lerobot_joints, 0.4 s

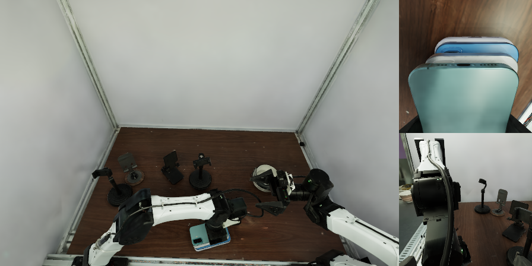R joints 23 64 28 35 -68 0, 193 -147 268, -2 100 -1, 100 2 -2, 89. L joints -73 128 105 -66 0 1, 132 -13 49, 0 0 -100, -96 -28 0, 71. Camera -124 49 876, 69 0 -72, 3 -100 2
{"right_j1.pos": 23.0, "right_j2.pos": 64.3, "right_j3.pos": 28.0, "right_j4.pos": 34.7, "right_j5.pos": -68.1, "right_j6.pos": 0.0, "right_grip.pos": 100, "left_j1.pos": -72.6, "left_j2.pos": 128.4, "left_j3.pos": 104.9, "left_j4.pos": -66.2, "left_j5.pos": -0.4, "left_j6.pos": 1.5, "left_grip.pos": 80}

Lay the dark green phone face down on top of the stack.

{"right_j1.pos": 23.0, "right_j2.pos": 64.3, "right_j3.pos": 28.0, "right_j4.pos": 34.9, "right_j5.pos": -68.1, "right_j6.pos": 0.0, "right_grip.pos": 100, "left_j1.pos": -72.4, "left_j2.pos": 128.8, "left_j3.pos": 104.4, "left_j4.pos": -65.9, "left_j5.pos": -0.4, "left_j6.pos": 1.6, "left_grip.pos": 100}
